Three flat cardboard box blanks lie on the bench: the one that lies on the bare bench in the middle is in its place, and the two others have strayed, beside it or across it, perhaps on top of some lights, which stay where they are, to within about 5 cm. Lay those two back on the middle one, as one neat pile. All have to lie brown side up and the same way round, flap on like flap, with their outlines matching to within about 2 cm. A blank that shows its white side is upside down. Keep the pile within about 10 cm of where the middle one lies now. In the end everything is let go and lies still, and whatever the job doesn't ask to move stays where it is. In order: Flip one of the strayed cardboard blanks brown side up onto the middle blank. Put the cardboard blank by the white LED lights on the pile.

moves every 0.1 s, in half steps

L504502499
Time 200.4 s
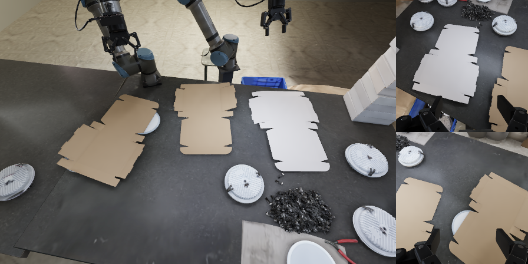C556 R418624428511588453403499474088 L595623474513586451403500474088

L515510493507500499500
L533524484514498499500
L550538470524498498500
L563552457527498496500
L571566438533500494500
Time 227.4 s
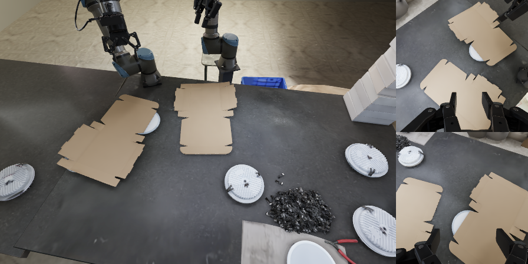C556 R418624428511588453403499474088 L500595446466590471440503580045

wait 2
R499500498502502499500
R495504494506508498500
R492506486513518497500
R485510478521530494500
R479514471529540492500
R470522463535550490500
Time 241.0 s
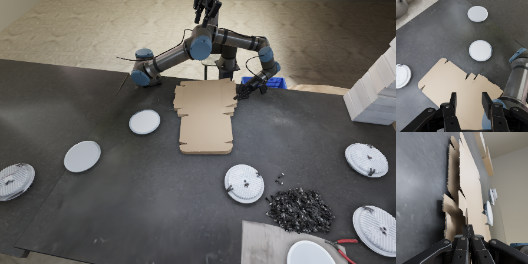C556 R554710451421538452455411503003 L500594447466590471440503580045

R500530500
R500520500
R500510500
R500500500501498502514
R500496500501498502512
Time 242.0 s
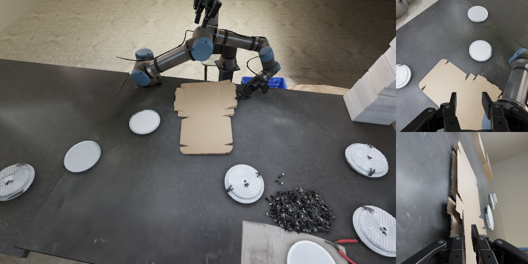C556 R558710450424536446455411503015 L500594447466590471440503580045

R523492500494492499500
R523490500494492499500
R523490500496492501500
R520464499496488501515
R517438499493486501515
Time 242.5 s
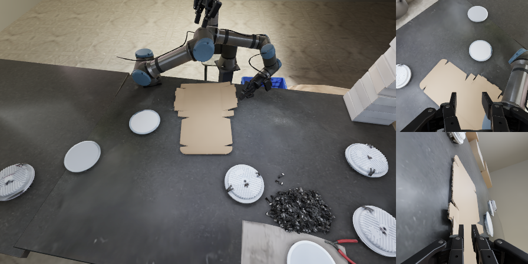C556 R562705450428534439455411503022 L500594447466590471440503580045

R496412501493488501530
R474408503494490499517
R474440503497494500515
R490474500
hold
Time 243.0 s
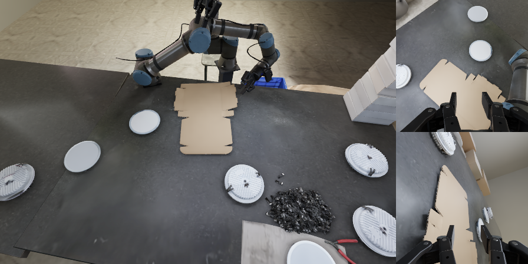C556 R560691450432532434455411504046 L500594447466590471440503580045

hold
hold
hold
hold
hold
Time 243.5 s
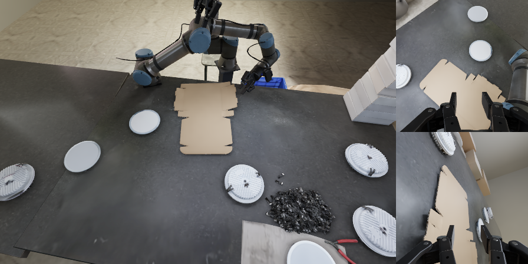C556 R560691450432532434455411504046 L500594447466590471440503580045

hold
hold
hold
hold
hold
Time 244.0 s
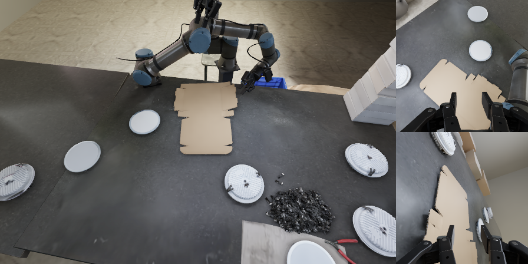C556 R560691450432532434455411504046 L500594447466590471440503580045

hold
hold
hold
hold
hold
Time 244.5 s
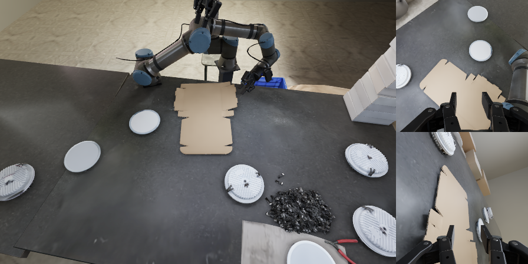C556 R560691450432532434455411504046 L500594447466590471440503580045

done
